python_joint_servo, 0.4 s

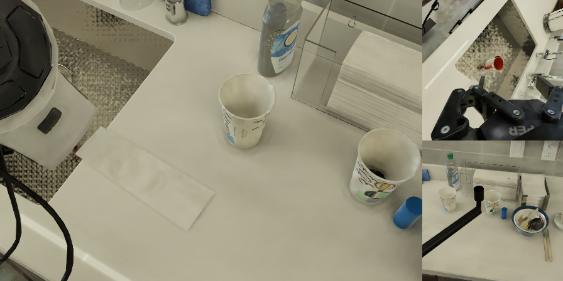R joints -10 -34 -22 -146 29 107 5, 365 -67 303, 23 60 -77, 61 53 59, 84. Camera 211 -449 748, 43 26 -86, 52 -85 0
arm.servo_j([-0.180, -0.593, -0.377, -2.551, 0.510, 1.863, 0.090])
arm.gripper.move(0.084)

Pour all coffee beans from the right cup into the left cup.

arm.servo_j([-0.217, -0.186, -0.532, -2.400, 1.003, 1.805, 0.270])
